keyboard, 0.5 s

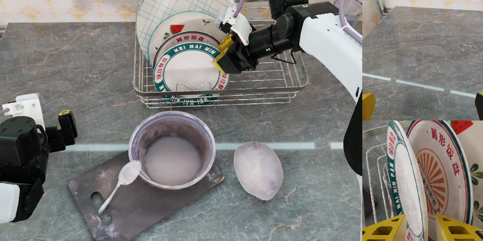R 82 563 513, -76 62 20, 29 4 96, 25. L -314 623 389, -22 39 89, 97 3 23, 93. Camera 707, 0 85 52, 100 0 0

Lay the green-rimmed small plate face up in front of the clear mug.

R> f2 s1 x4
